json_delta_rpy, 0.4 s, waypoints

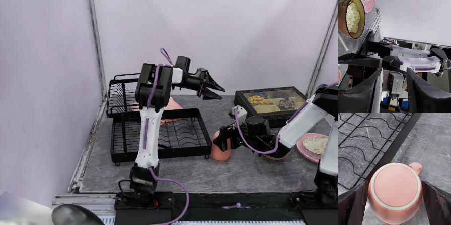R 254 5 93, 80 56 -23, 58 -81 2, 72. L 350 13 240, -7 -98 -20, 0 -20 98, 30. Camera -625 226 790, 83 -1 -55, 0 -100 0

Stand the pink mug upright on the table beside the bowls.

{"right": {"position": {"x": 1.8, "y": 0.3, "z": 2.1}, "rotation": {"roll": 1.2, "pitch": 0.4, "yaw": 0.6}, "grip": 0.47}, "left": {"position": {"x": 0.2, "y": -0.3, "z": 0.9}, "rotation": {"roll": 0.3, "pitch": -0.5, "yaw": 0.2}, "grip": 0.36}}
